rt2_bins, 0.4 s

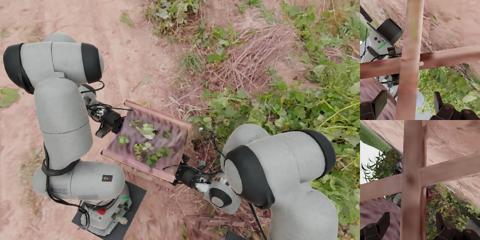R 216 157 198, 15 99 -6, -77 8 -63, 75. L 283 325 195, -4 -97 -22, 76 11 -64, 75. Camera 11 -15 1114, 41 18 -90, 41 -91 0

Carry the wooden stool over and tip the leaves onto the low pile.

0 128 127 127 128 129 129 43 128 128 128 127 128 128 41
